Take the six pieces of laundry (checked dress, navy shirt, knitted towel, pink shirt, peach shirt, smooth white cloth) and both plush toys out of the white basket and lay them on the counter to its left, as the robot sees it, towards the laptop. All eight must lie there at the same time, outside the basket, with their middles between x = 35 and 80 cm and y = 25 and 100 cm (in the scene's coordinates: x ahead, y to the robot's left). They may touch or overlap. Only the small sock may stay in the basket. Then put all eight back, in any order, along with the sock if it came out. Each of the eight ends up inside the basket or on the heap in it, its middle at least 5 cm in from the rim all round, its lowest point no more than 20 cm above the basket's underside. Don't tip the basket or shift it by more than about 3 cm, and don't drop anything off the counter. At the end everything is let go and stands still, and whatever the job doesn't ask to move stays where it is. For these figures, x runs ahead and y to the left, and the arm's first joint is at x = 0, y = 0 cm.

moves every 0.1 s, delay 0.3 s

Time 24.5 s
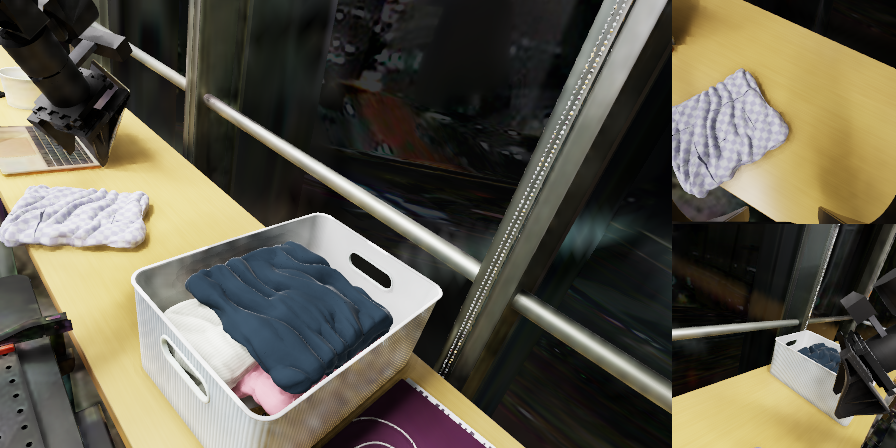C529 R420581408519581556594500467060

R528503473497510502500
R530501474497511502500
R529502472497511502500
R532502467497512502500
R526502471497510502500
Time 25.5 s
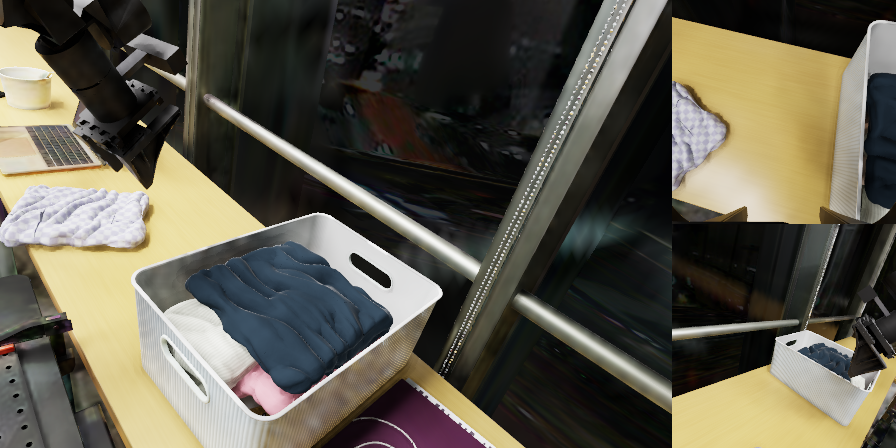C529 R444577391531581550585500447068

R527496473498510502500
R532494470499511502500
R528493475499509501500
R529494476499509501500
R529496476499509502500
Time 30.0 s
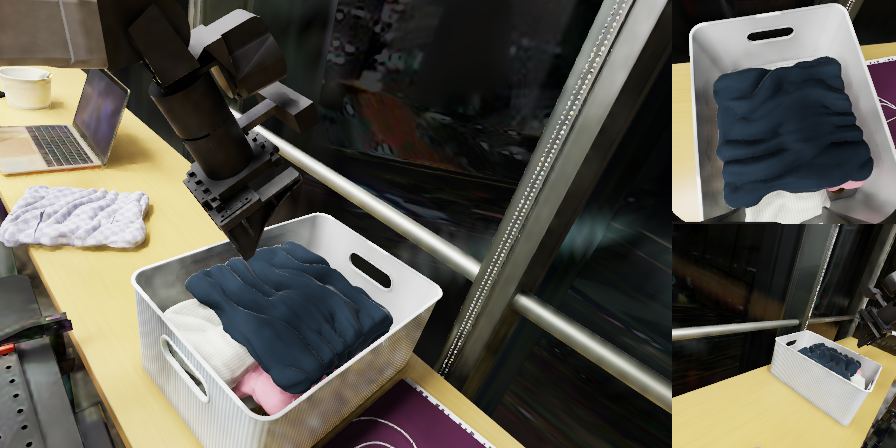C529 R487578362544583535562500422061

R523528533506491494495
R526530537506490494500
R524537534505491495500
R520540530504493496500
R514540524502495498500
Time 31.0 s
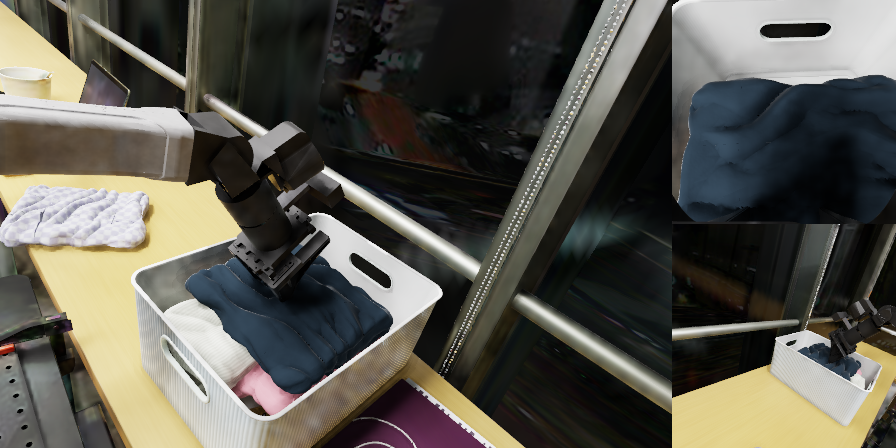C529 R500605374540582542572500431058

R505508514502498497460
R505508511502499497476
R503508510501499498487
R503508510501499498488
R504508510501499498488
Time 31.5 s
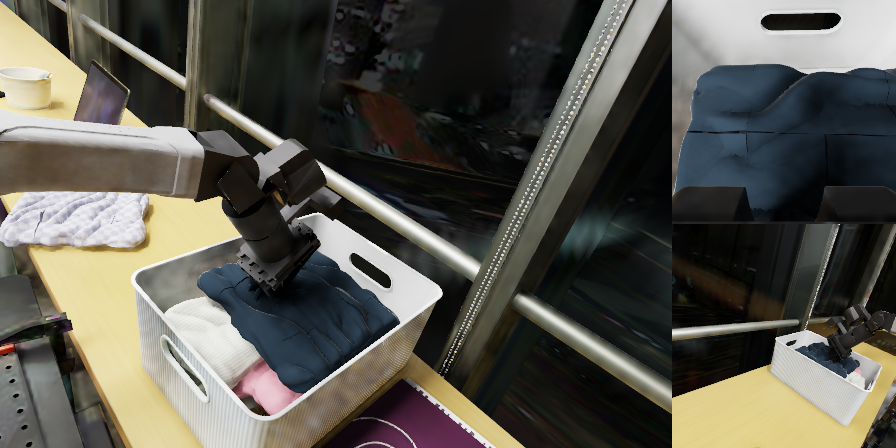C529 R500608376539582542573501431012

R501499507502499497490
R499489503502500497490
R495475499502500497490
R492460495503500497490
R490452493503500496490
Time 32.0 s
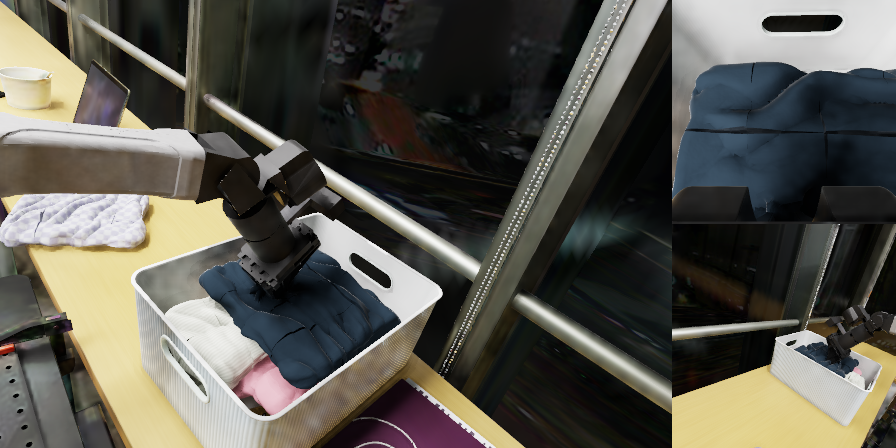C529 R501609377539581543573501432011

R489447492503500496490
R491451492503500497490
R492457494503500497490
R492464494
R492466493
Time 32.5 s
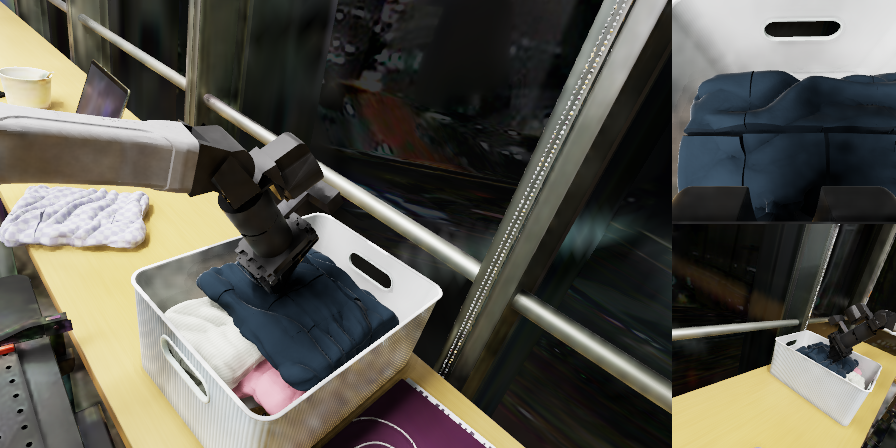C529 R500604376541580544573500432011

R492466493
R491466493
R492467494
R494472496
R496481498
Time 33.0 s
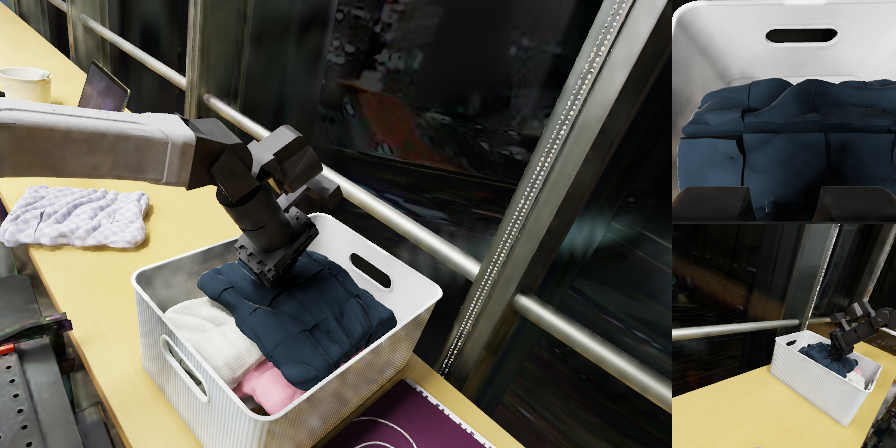C529 R499603376541580544573500432011

R497492499
R498501499
R499503500
R500502500
hold
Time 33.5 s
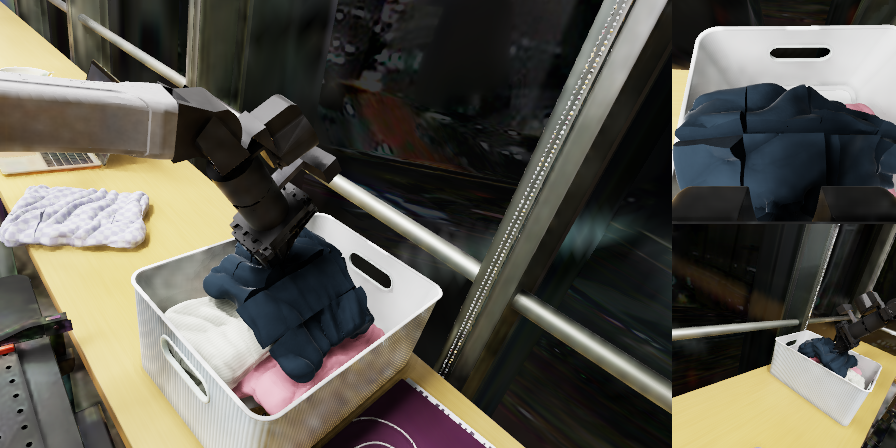C529 R498595375543578546573500432011

hold
hold
hold
hold
hold
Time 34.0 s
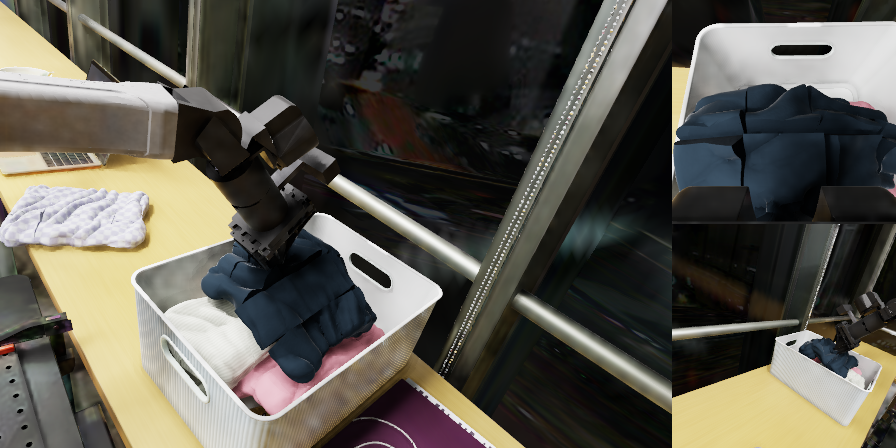C529 R497595375542578546573500432011

hold
R498485501502501497490
R496470501505502495490
R492447500508503492490
R491426501512504488490
R488412507515504485490
R485409512517503483490
R476421523516501484490
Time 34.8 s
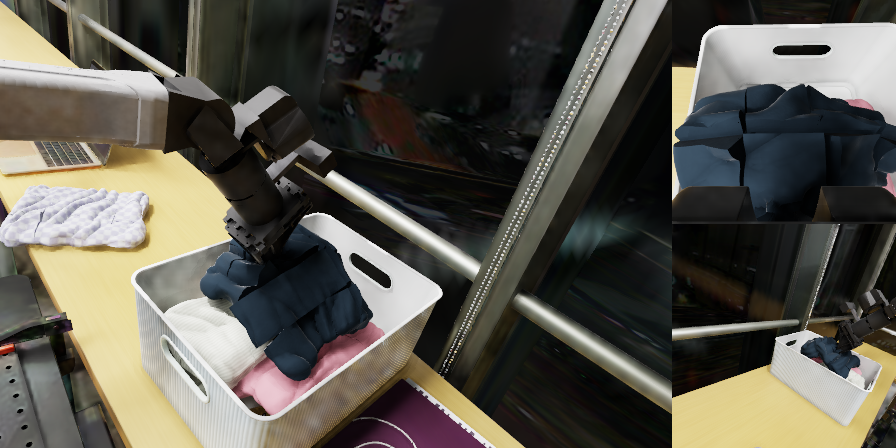C529 R495587373544576547573500432011

R469435531514499486490
R467459535511498491490
R470476534508497493490
R474486530506498495490
R486490519505501496490
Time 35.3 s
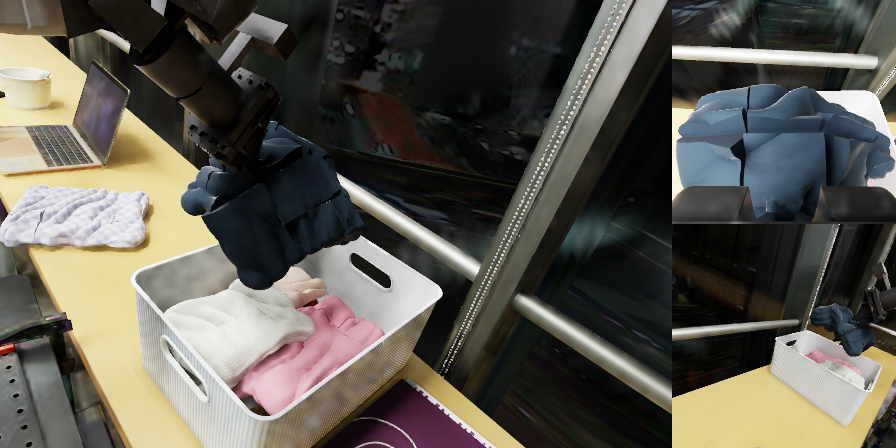C529 R481558381551560561576500435011

R487489519505501495490
R483486522506500494490
R478484526506498494490
R483483523506499494490
R480483526507498494490
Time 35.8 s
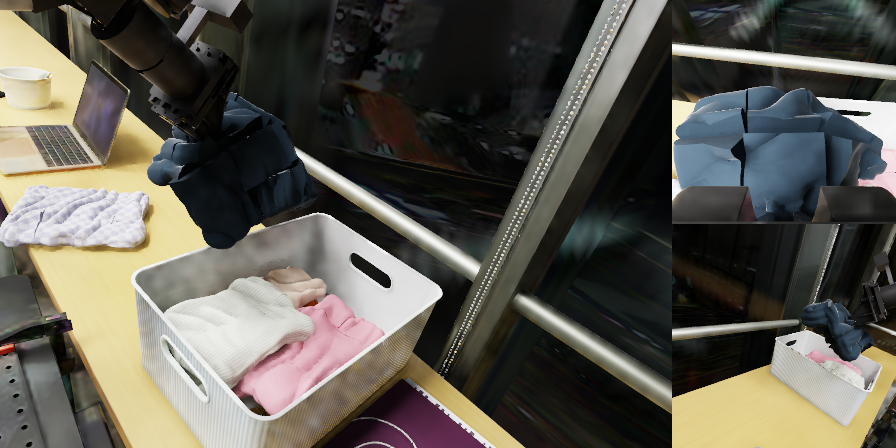C529 R469559390546561565581501442011

R480483525507499495490
R477483528507498495490
R484484522507500495490
R482484524507499495490
R481485526507499495490
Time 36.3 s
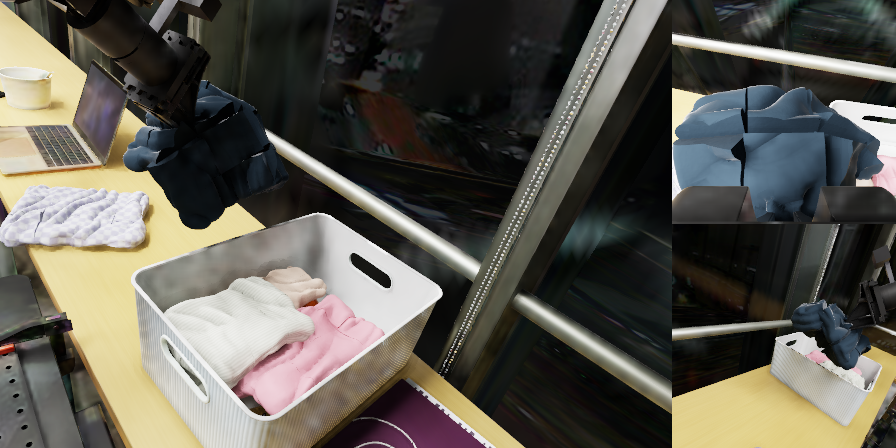C529 R457559400540561569586501449011

R477486530507498495490
R484485526507499495490
R483489528507499496490
R484493530507499496490
R482496534507498497490
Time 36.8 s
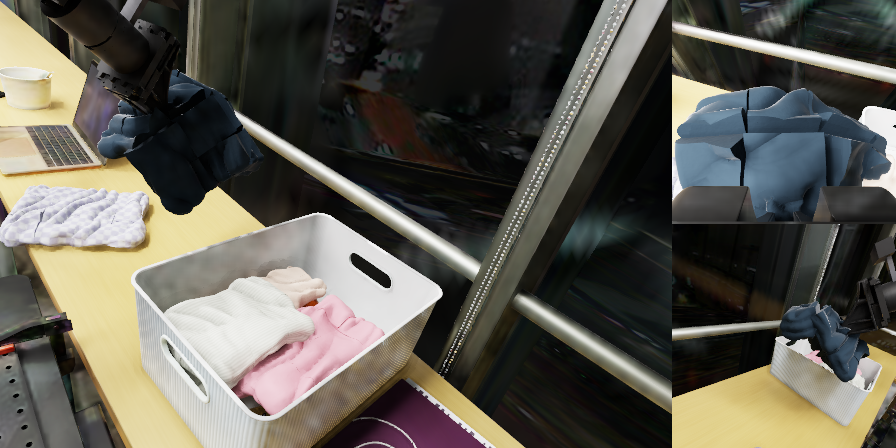C529 R443559408533561572591501458011

R490497530507500497490
R487505533505499497490
R486515535504499498490
R483522538502499499490
R488520533
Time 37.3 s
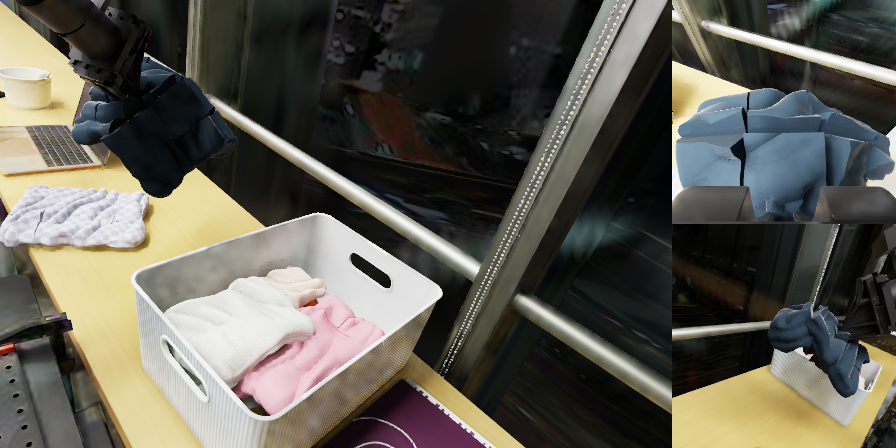C529 R432557414528559576594501465011

R489523532502500499490
R490525530502500499490
R487528533502499499490
R493525529
R490531529501500499490
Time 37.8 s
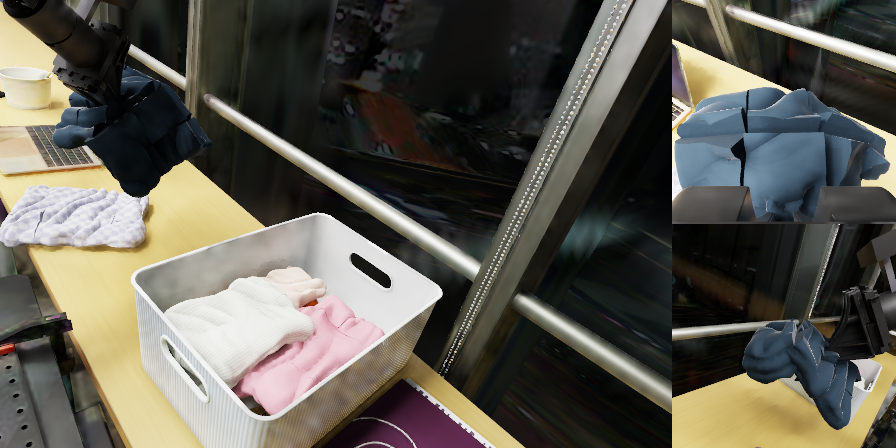C529 R422565422521563575596501472011

R488533530501499499490
R485538532501499499490
R490533528
R489535528500500499490
R488536528500500499490
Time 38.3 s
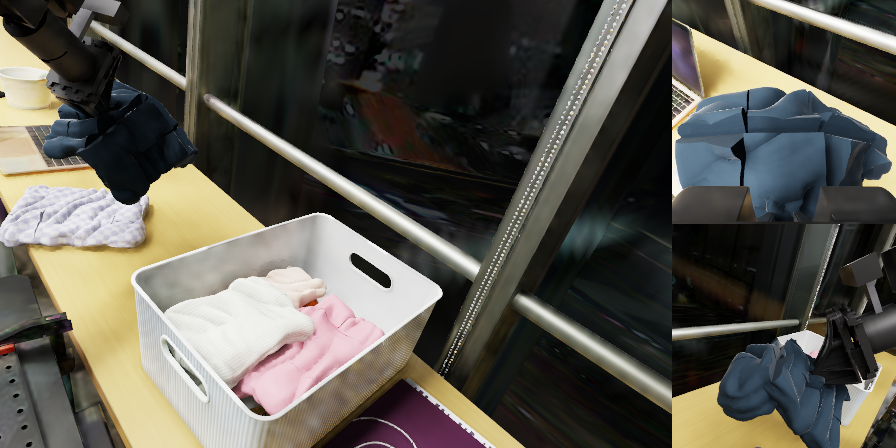C529 R414575428516565574598501478011

R486540530500499499490
R490532527
R487530528501500499490
R486528530502499499490
R484531532502499499490
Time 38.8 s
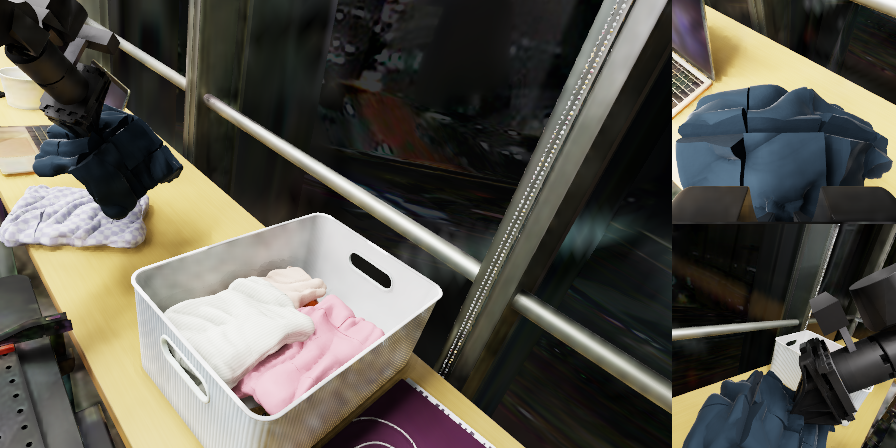C529 R406588433511571570599501484011

R487530525
R486536522499499499490
R485540522499499499490
R483543523499499499490
R488537517
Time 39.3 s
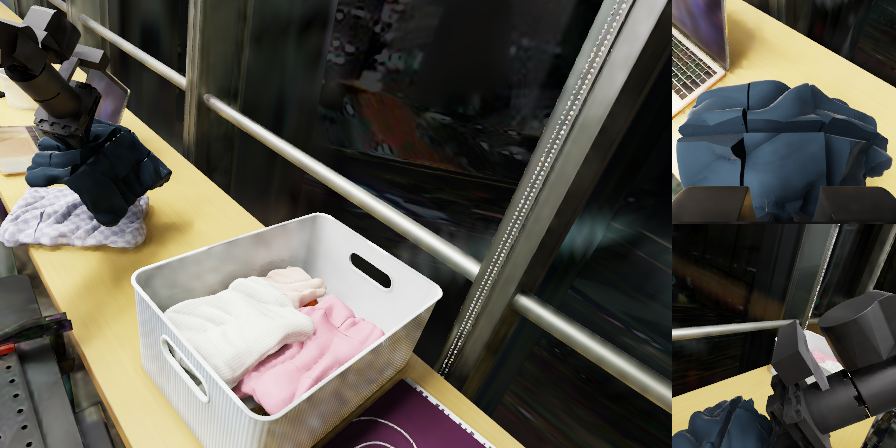C529 R398597440506572569599501490011

R487539515498500499490
R489538514499500499490
R490538514500500499490
R492536511
R493533512500501499490
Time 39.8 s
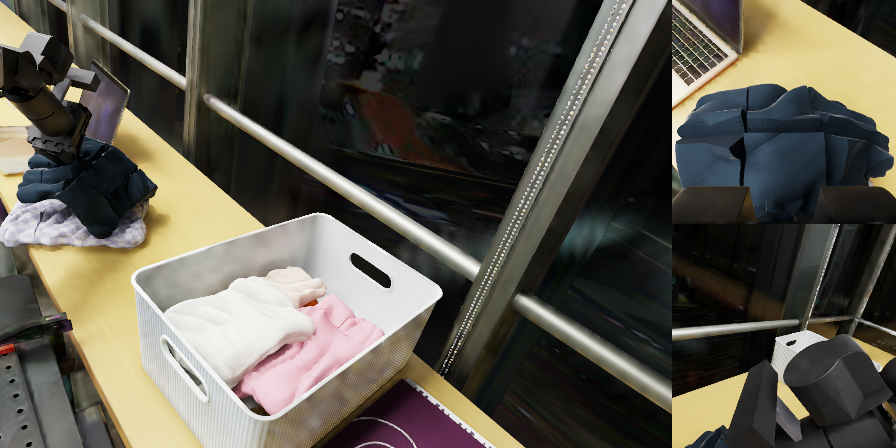C529 R391607444503574567600501494011

R495532512
R496531512501501499490
R498529511
R500527511
R500526511502502499490
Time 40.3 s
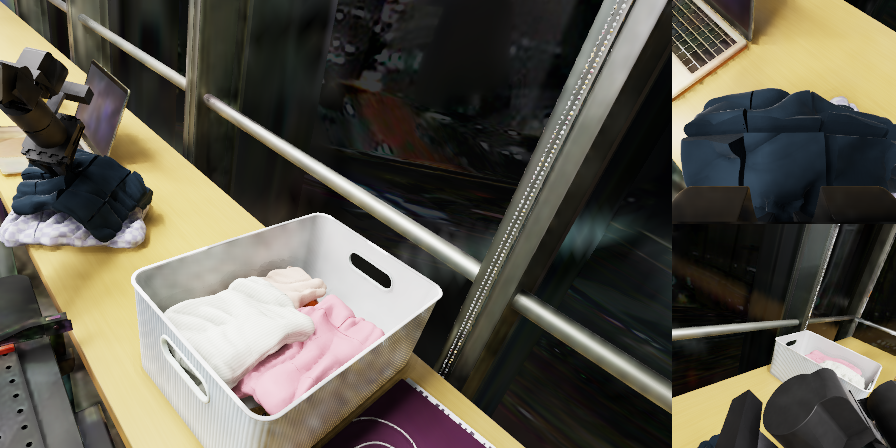C529 R386615445501577564600501497011

R499527511
R499528511
R499527510
R500524510
R502521509502502499490
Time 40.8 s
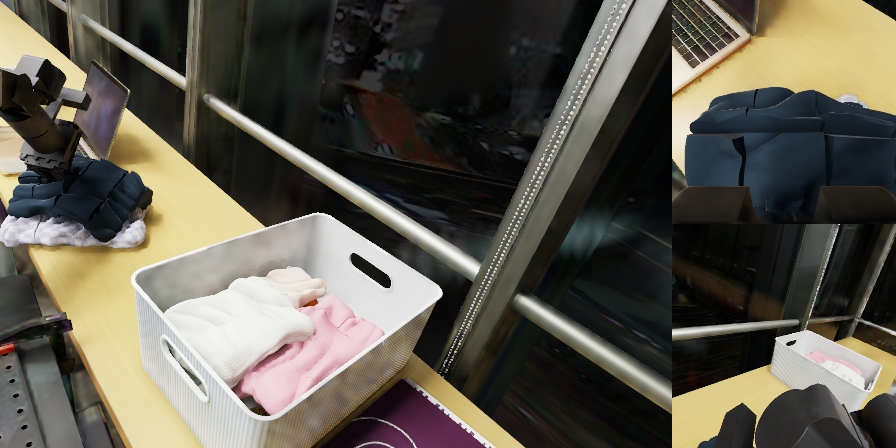C529 R385618445500577564600501498011

R503520509501503499490
R503521508501503499490
R503520508501503499490
R503520505
R503519505
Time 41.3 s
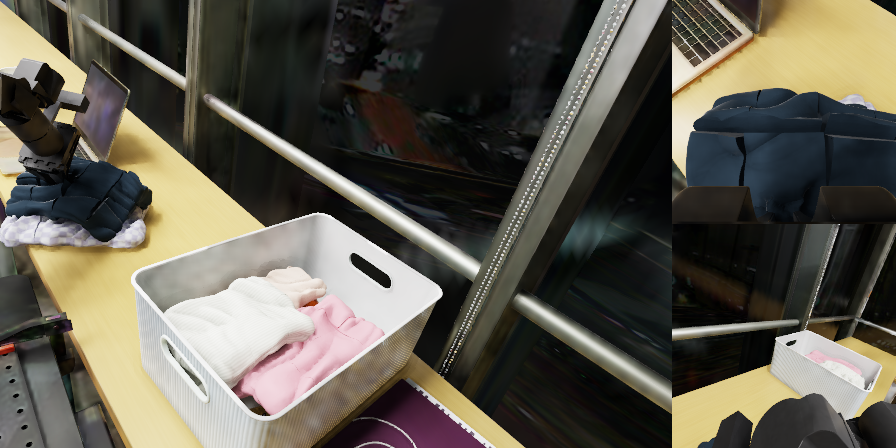C529 R384619446500576565600501499011

R504512504
R504505503
R503500502
R503499501
R503500500
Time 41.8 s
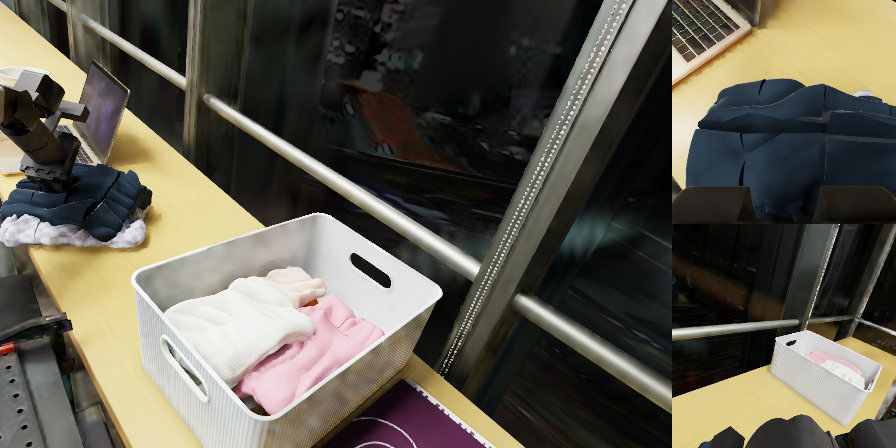C529 R383624447501577564600501498011

R503500500
R502500500
R502500499
R502500499
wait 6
R502500499500500500524
R501500499500500500524
R501500499500500500522
R500502497
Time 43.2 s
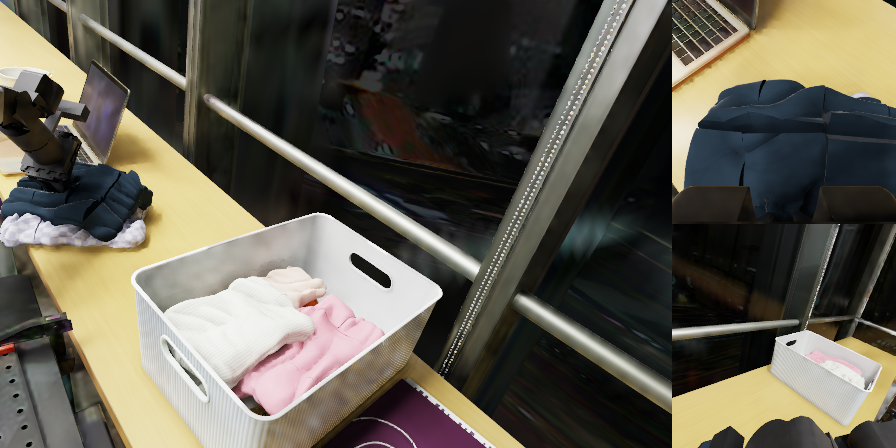C529 R384624448502576565600501497012

R497502496
R497500497
R497498499
R496489491
R496480483
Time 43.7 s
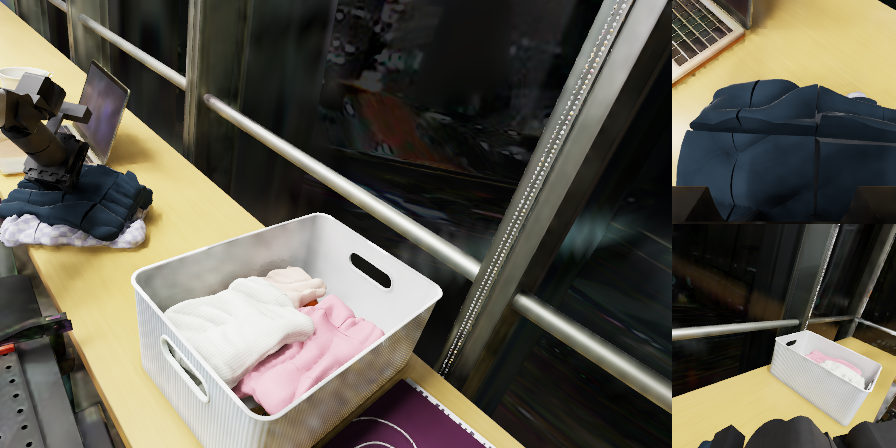C529 R385624448503576565600500496035

R496466474
R496444476504499500500
R501428480507500500500
R505424482507500500500
R516425481504503500500
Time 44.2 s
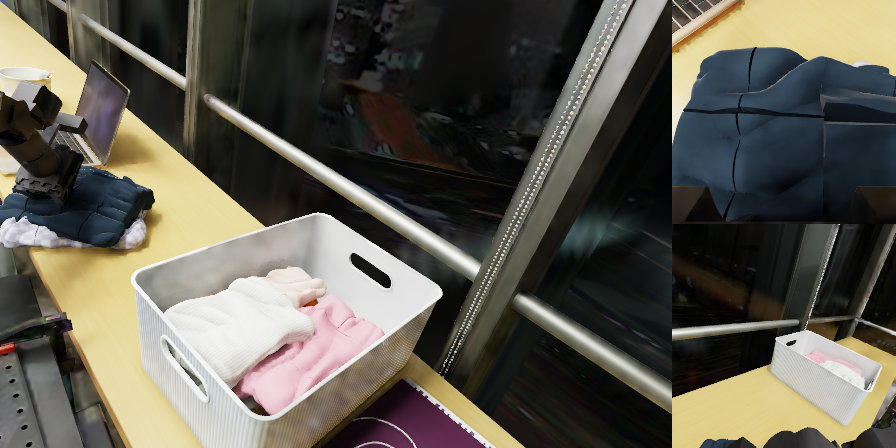C529 R384625438503581559600500496035

R526430475499505500500
R534437465494507501500
R537438461492508501500
R534444459493508501500
R530450460495508501500
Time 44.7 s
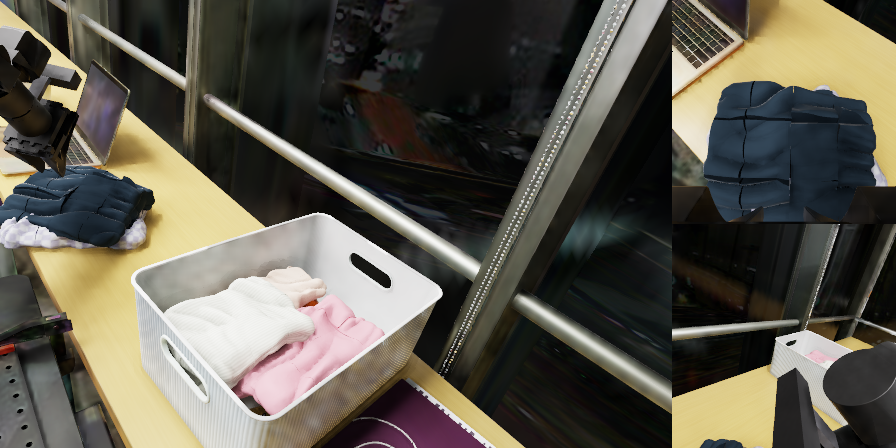C529 R392601432506577563600500491035

R526458460495507501500
R515468470496505501500
R517475470497506501508
R521477469498507501508
R527476464499509501500
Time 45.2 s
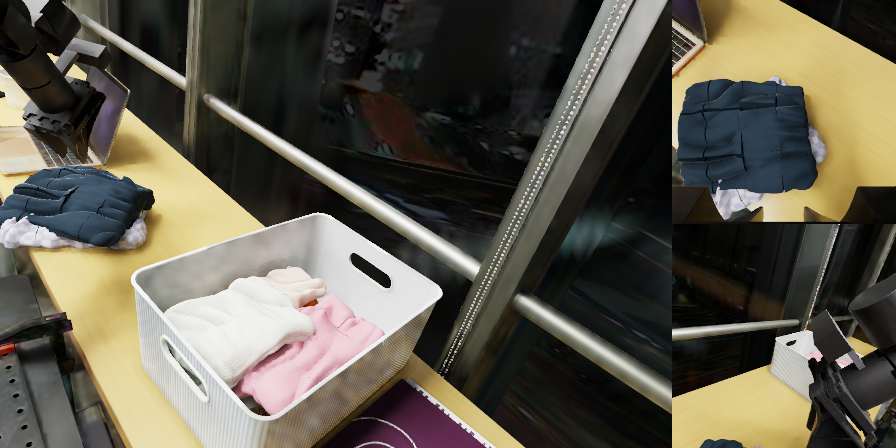C529 R407588421512581558598500479035

R522478469499508501500
R523481470499508501500
R522485470499508501500
R524488465498509501500
R518487472499508501500
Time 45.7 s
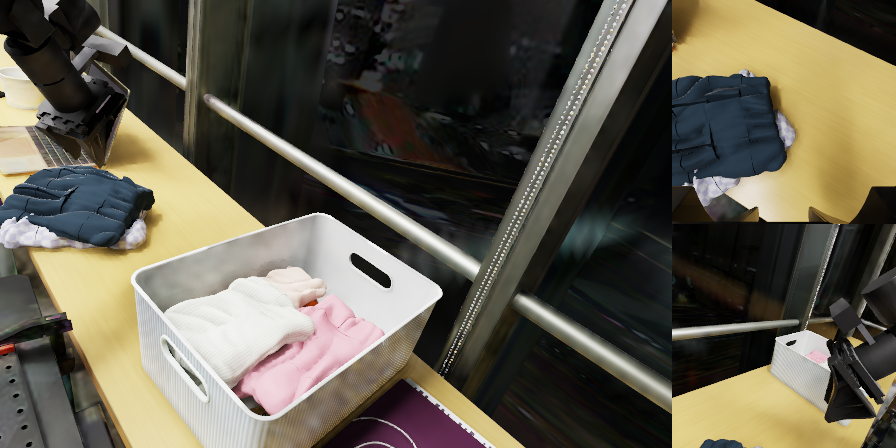C529 R418584413518581556595500470043

R521483473500509501508
R522482472501509501508
R526483467500510501500
R519484472500508501500
R520484473500508501500
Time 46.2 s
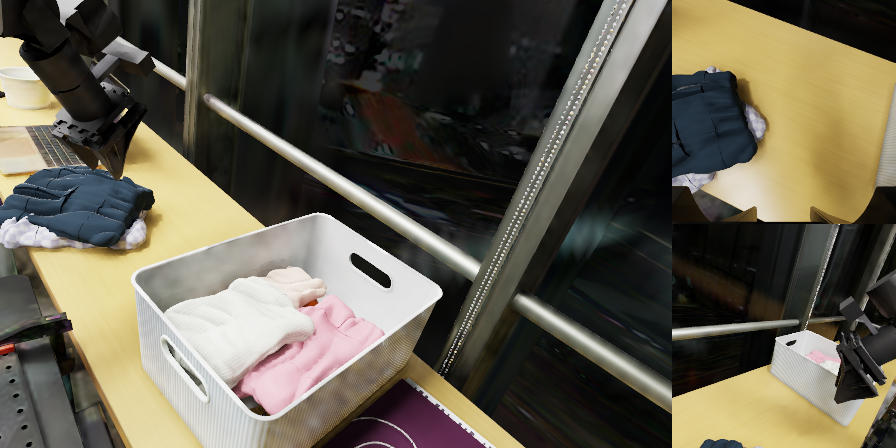C529 R428584404523582552592500460052

R519486471499508501500
R522486467499509502500
R517488471499507502500
R518487469499508502508
R517487469499508502508
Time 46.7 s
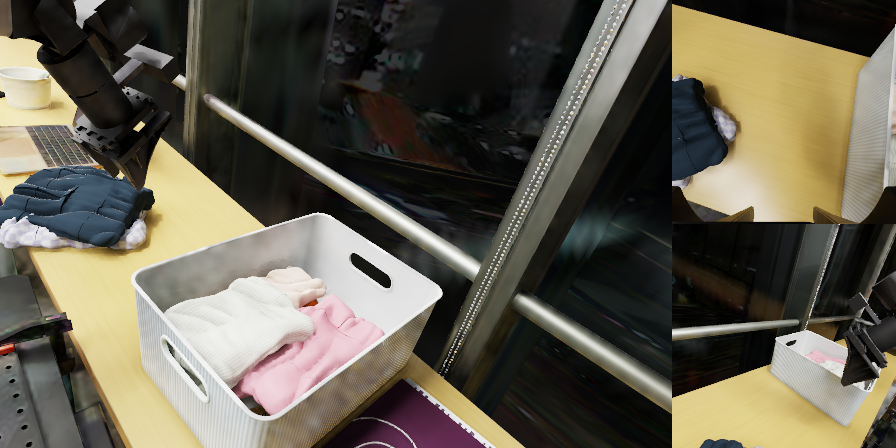C529 R441581395529582549586500449051

R520487466498508502505
R514487472498507502500
R515486471499507502500
R517484472499507502500
R522481470500508501500
